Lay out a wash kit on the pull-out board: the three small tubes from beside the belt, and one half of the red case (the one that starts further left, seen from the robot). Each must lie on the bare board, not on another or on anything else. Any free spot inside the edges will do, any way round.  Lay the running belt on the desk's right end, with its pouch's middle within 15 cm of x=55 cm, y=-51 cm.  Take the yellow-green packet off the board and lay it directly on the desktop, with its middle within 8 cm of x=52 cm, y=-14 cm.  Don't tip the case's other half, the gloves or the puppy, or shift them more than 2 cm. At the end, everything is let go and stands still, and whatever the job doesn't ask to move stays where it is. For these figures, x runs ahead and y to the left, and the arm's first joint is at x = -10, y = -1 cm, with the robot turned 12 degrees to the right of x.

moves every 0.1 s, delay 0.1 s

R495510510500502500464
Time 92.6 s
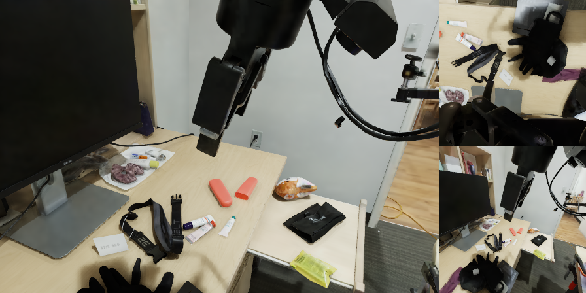C527 R498539328479595521465512407088e621448276

R490520520501505499464
R490521521501505499466
R486526527502507499477
R483528530502509499487
R479530534503510499500
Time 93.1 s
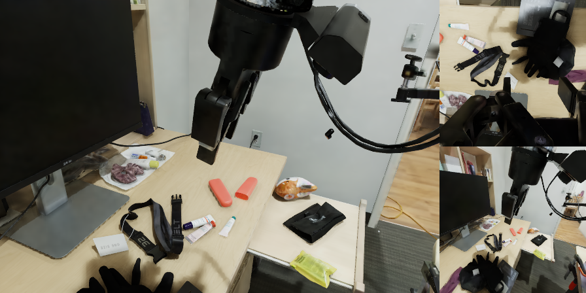C527 R497546333480596522461513409053e615447278

R481523528502508499500
R479524529502508499500
R478525531502510499500
R476528535503511499500
R479523529502509499500
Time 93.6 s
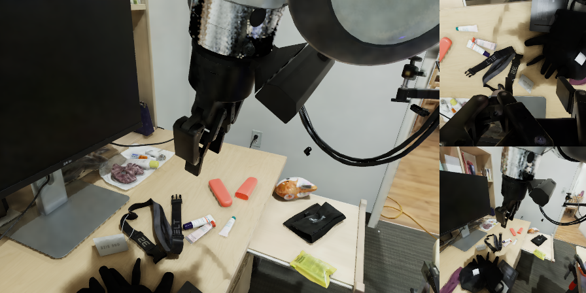C527 R493556342485595526452516414051e602446285

R477525529502509499500
R476526531502511499500
R475529534502512499500
R478524528501510500500
R477526530501510500500
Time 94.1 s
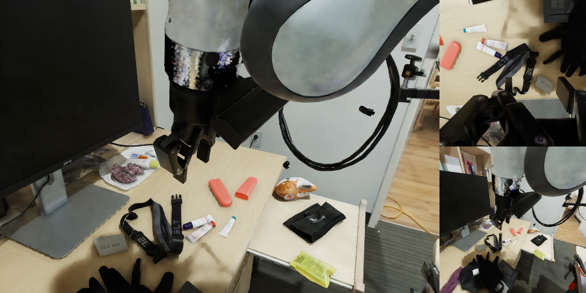C527 R487568353492595530441520422051e588448297

R477527532502511500500
R476529535503512499500
R480524529502510499500
R480526531502511498500
R480527534502512498500
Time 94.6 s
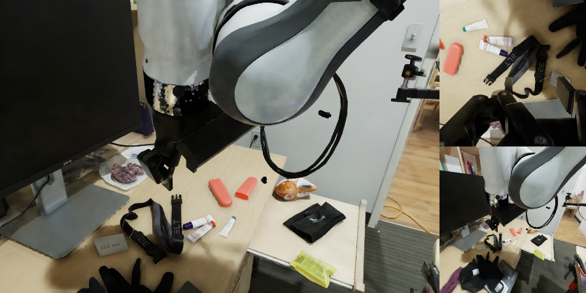C527 R481578362495595532432521429051e577453308

R479529537503513497500
R482524531503510498500
R481527531503510497500
R481528532503511497500
R479530535504513497500
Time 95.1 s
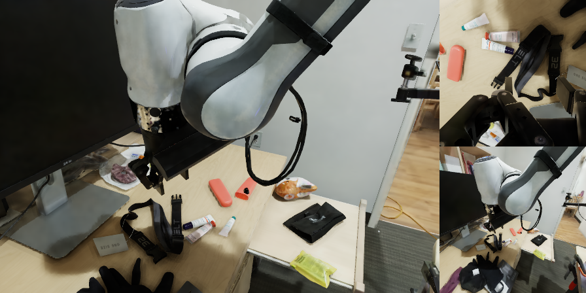C527 R477587371501594534425523438051e568459317

R481524529504510498500
R481528529504510498500
R482530530504511497500
R482533532504512497500
R483527527504509497500
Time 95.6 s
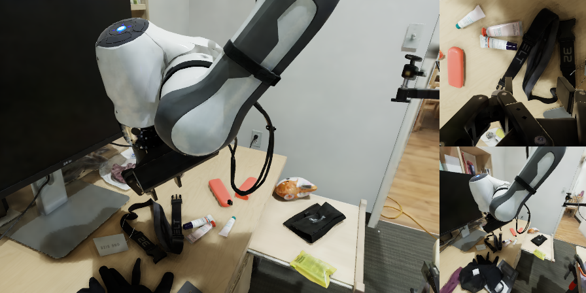C527 R472598380507594535418525448051e559469324

R484530526504509498500
R485530524504508498500
R486529523504508498500
R488527521504507498500
R489520518504506498500
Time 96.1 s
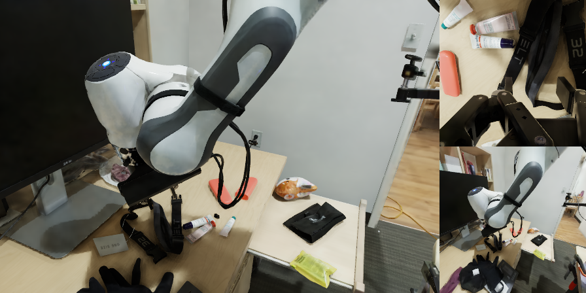C527 R469610387512593535414527457051e551480329

R491515516504505498500
R492511513504505498500
R494509512503504498500
R495508511503504498500
R495508510503503498500
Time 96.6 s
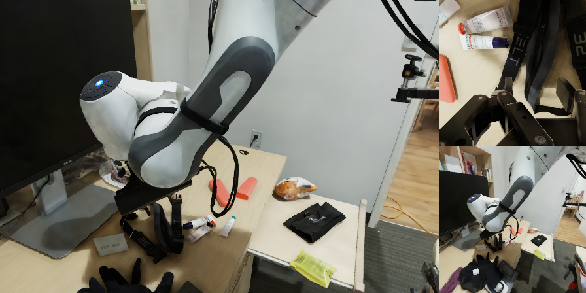C527 R467617390514592535413529461051e547487331

R496507509503503498500
R496507508503503498500
R496506508503503499500
R497503507503503499500
R498500507503502499500
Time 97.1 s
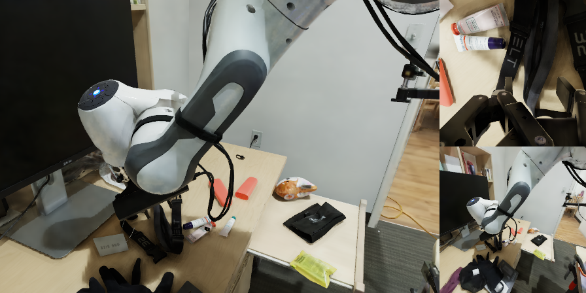C527 R466620391516592536412529463051e545491331

R498498506502502499500
R498497506502502499500
R498497505502502499500
R499497505502502499500
R499498504
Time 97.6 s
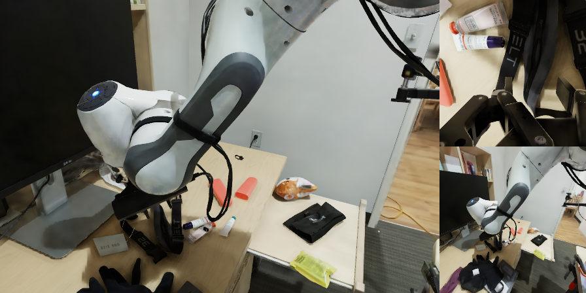C527 R466620392516592536412530464051e544491331

R499499503
hold
hold
hold
hold
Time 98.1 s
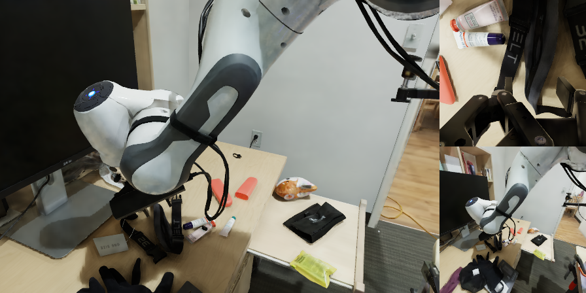C527 R465620393517591537411531465051e544492331

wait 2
R501502500
R501505501
R501506501
R501508501
R500509501
R499508501
R498509501
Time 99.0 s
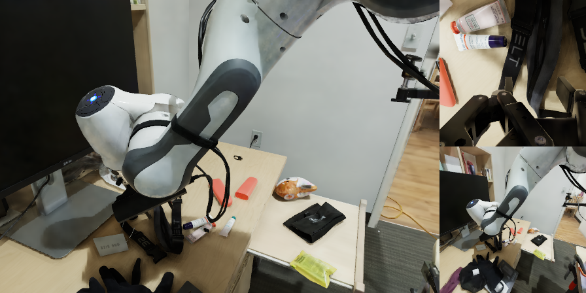C527 R466622393518591537412532466051e543493331

R497509502500500501500
R497508501
R496509501
R497510501
R496508501
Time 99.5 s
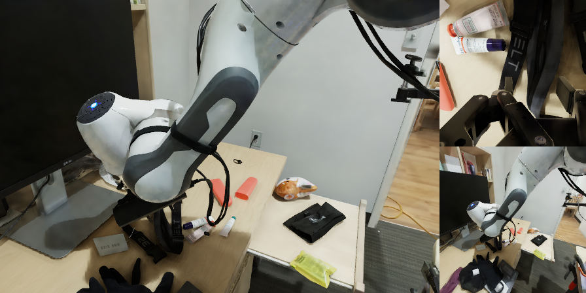C527 R467625393519591537412532466051e543495332

R496509501
R496510501500500502500
R496509501
R496510501
R495510501
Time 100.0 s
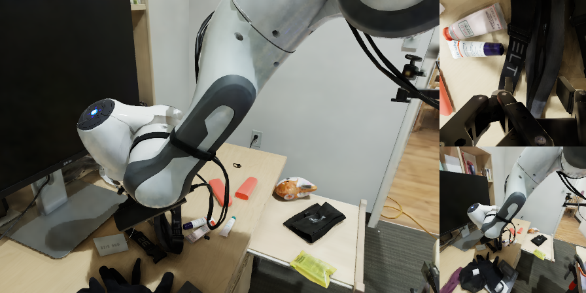C527 R467628394520591537412533467051e542497332

R495509501
R495509501
R495509501
R495510501
R495510500
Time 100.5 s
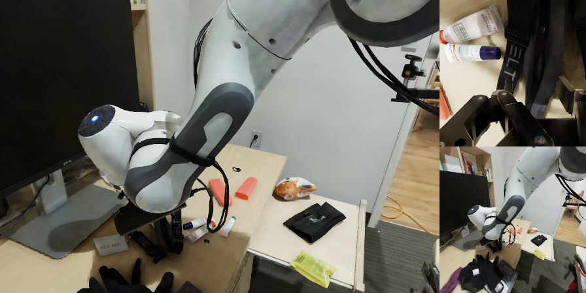C527 R467630394520591537412533467051e541499332

R495510500
R495510500
R495510501
R495511501
R500500500500500500500
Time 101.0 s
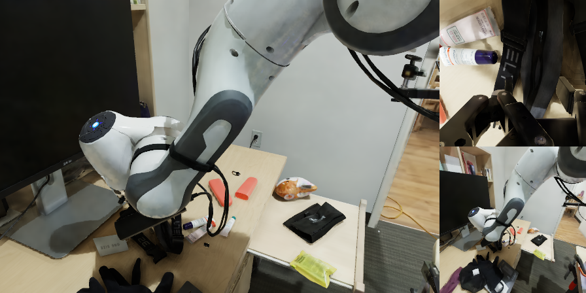C527 R467632394520591537412533467051e540501332

R500500500
hold
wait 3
R500500499500500500460
R500500499500500500460
R500500499500500500460
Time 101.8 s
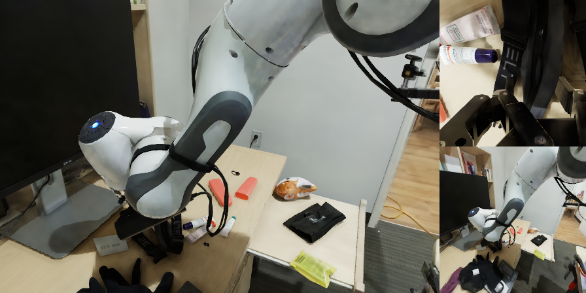C527 R467632394520590538412533467039e540501332

R500500499499500500461
R500500500499500500471
R501501499499500500478
R501505497499500501483
R502507496498500501485
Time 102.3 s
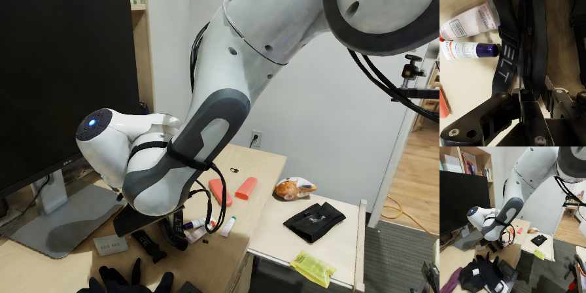C527 R466631395521590538412534468015e540501332

R502507496498500501485
R502507496498500501485
R502507496
R502507496
R502507496
R502507496
R502497496
R502487496
R502467495
R502449494498500501488
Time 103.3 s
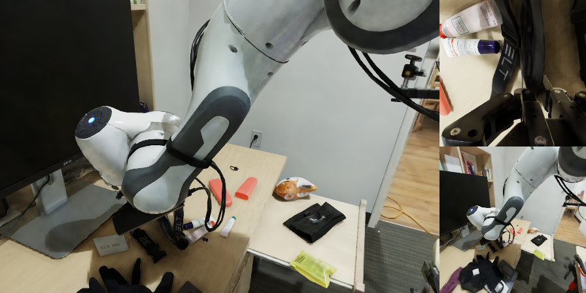C527 R466628396520590539411534468011e541498331

R505431492497499500489
R508417490497498499490
R510411489497498499490
R513410488496498499490
R514413488496498498490
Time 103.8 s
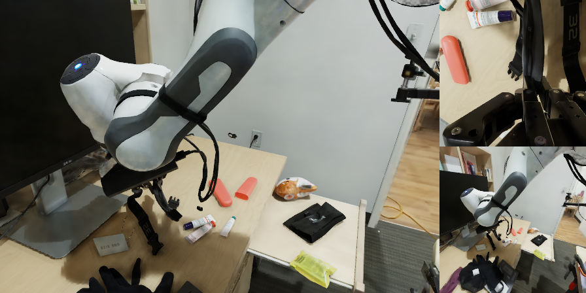C527 R463601397519590540410533470010e546486328

R515415488496498498490
R514421489496497499490
R513426489496497499490
R513451490496497499490
R512474491496497499490
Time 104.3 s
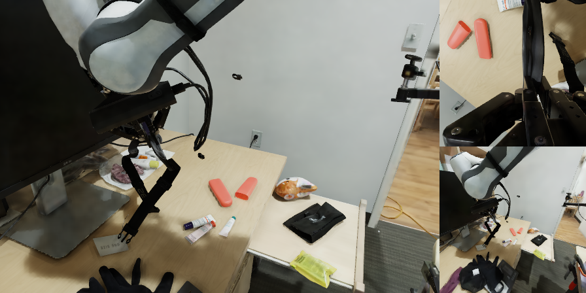C527 R464574396520590540411533470010e552474323

R511492493496497499490
R510501494496498499490
R509502494496498499490
R508500495496498500490
R506498496497498500490
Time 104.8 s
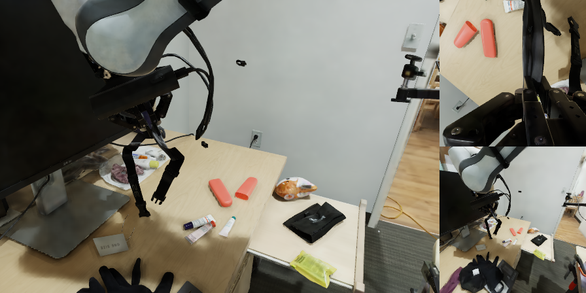C527 R466571394521590538411533469010e555471322

R505496497
R503496498
R501497498
hold
hold
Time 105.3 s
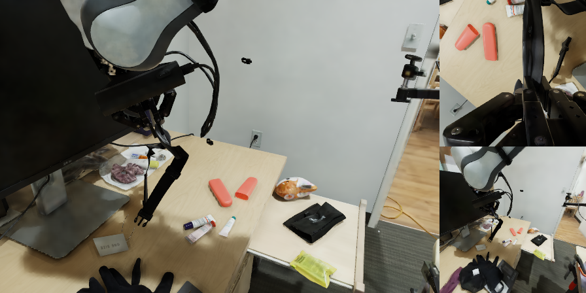C527 R467570393520591537412533467010e556470322

R498502501
R498502502
R497502502
R498501502
R498501502
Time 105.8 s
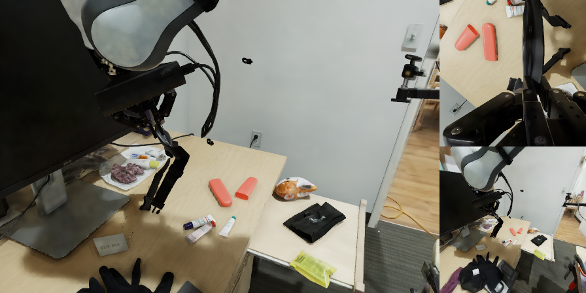C527 R467570393520591537412533467010e557469321

R498501502
R499501501
R499501501
R499501501
R499501501
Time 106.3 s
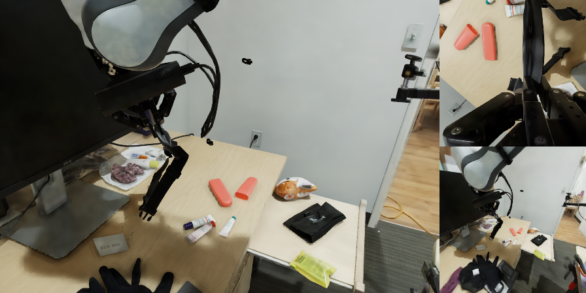C527 R467570393520591537411533467010e557469321

R499501501
R499501501
R499501501
R499501501
hold
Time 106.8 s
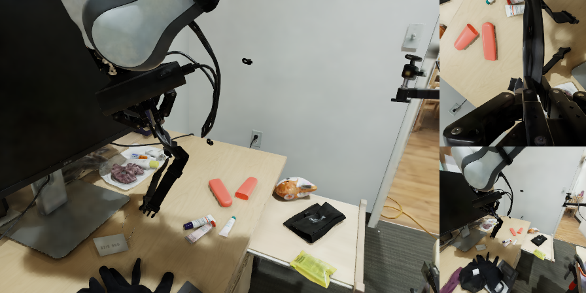C527 R467570394520591537411533467010e557469322

hold
hold
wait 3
R502499512500499500490
R506498524500497500490
R511498536500495500490
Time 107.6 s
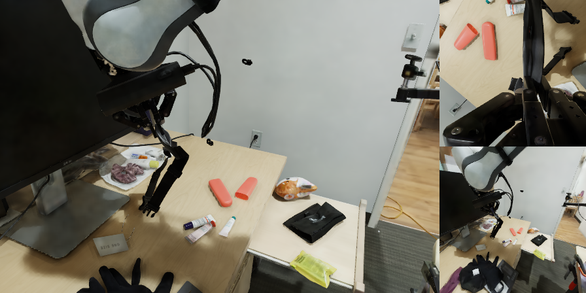C527 R467570396520591537411533467010e557470322

R515498544500494500490
R513498540500494500490
R513498540499493499490
R512498540499493499490
R512498543499492499490
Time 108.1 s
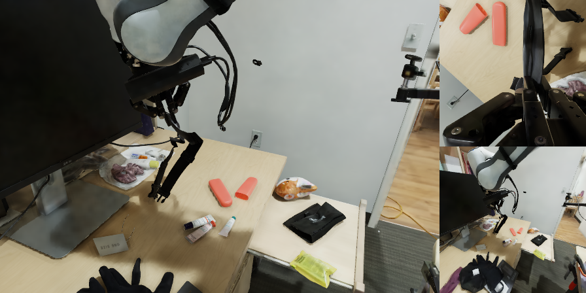C527 R473569411517591538413533462010e559471326

R509499532500494500490
R509499534499493500490
R510499535499492500490
R511498541499491500490
R509498534499493500490
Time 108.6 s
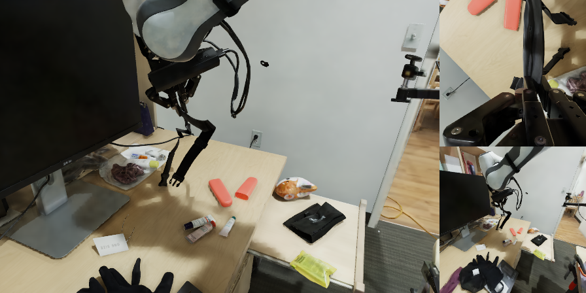C527 R477568425514591540417533456010e560473331

R510499535499493500490
R509499537499492500490
R510498541499491500490
R508499534499493500490
R509501536499493500490
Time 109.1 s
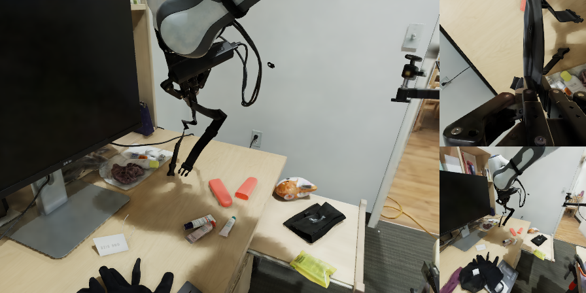C527 R482567438512590541420533450010e562475336

R509504538499492501490
R510505542499491501490
R508505534499493501490
R508511534499493500490
R506517534499492500490
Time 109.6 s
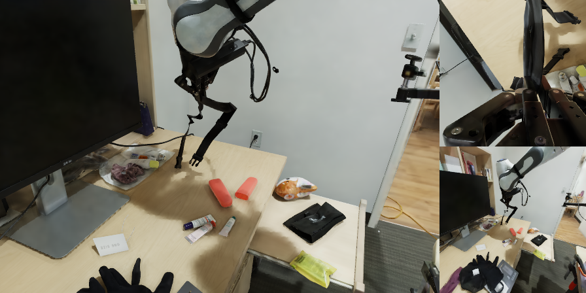C527 R487568451508591542424533444010e563480342

R506523537499491501490
R504520530499493501490
R504526527499493501490
R503531524499493501490
R503537523499492501490
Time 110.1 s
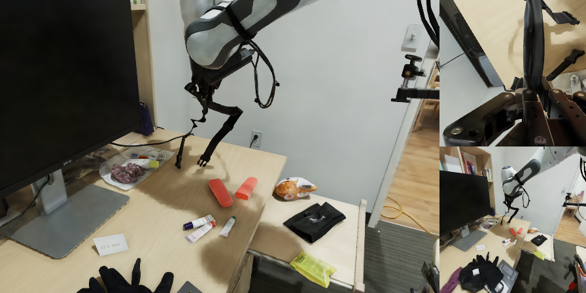C527 R491576462506591542428533439010e564487348

R501529518499494501490
R501532517499495501490
R501534517499495501490
R501539518499495501490
R501532515499496502490
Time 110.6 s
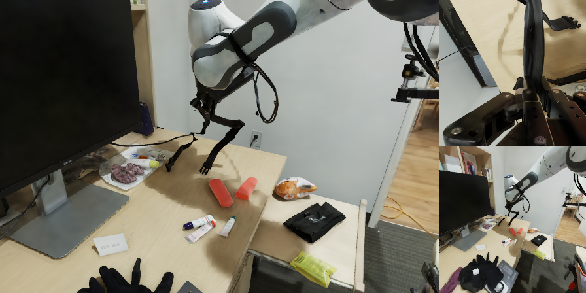C527 R493591468503591541432533434010e563497353

R501534516500497502490
R501536517
R502540518
R501532516
R501535516
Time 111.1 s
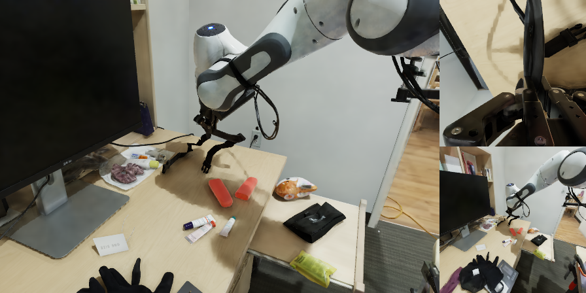C527 R495605473502591541433532433010e563508357

R501537516
R501537516
R501537515
R501534514
R500529513
